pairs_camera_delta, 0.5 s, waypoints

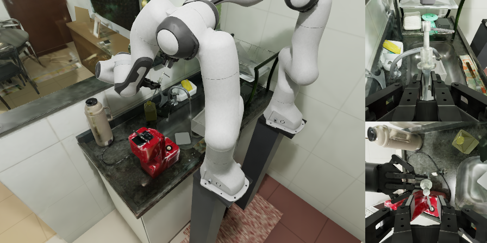R -77 -297 1124, -42 86 29, 59 2 81, 34. L -139 -192 1154, 65 7 76, 63 50 -59, 11. Camera 1007, 0 -71 -70

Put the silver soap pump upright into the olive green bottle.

R: position x=-23 y=+39 z=+17 rotation rx=-0.8 ry=-0.2 rz=-0.2 grip=-1 | L: position x=+0 y=+1 z=+1 rotation rx=+0.1 ry=+0.0 rz=-0.3 grip=-11
